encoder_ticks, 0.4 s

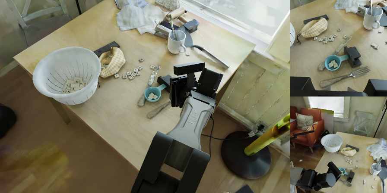R joints -34 101 69 -16 -37 -26, 405 -164 160, 78 21 -59, 19 -98 -11, 35. Camera 6 -5 819, 53 -6 -85, -12 -99 0
1666,3194,2834,1864,1621,1748,35

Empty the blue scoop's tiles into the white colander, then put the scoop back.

1619,3355,2933,1893,1506,1662,36
